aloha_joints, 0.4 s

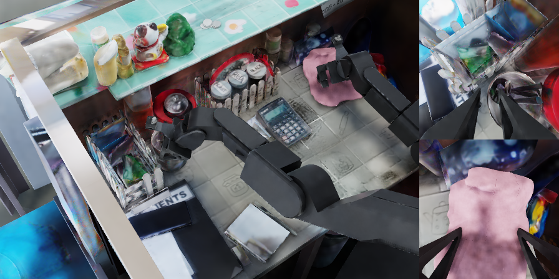R joints -21 4 -11 -81 7 -22 72, 498 -360 22, 43 -31 -85, -56 -83 1, 99. L joints 62 1 -28 26 28 42 -49, 707 212 97, 49 29 -82, 50 -87 -1, 32. Camera 155 756 1267, 34 -46 -82, -81 -59 0
[1.089, 0.020, -0.495, 0.446, 0.489, 0.741, -0.858, 0.32, -0.370, 0.064, -0.197, -1.418, 0.115, -0.376, 1.256, 0.99]

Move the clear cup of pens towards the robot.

[1.094, 0.023, -0.484, 0.430, 0.495, 0.743, -0.853, 0.33, -0.357, 0.048, -0.200, -1.409, 0.109, -0.381, 1.249, 1.00]
